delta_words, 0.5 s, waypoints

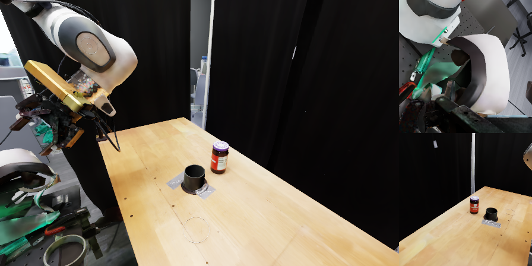R -411 222 345, -63 60 -50, -77 -58 27, 88. Camera 480, 2 46 89, 100 -4 0

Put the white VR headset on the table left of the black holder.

R left 9 up 4 away 10 tipaway 3 tipleft 1 close 1
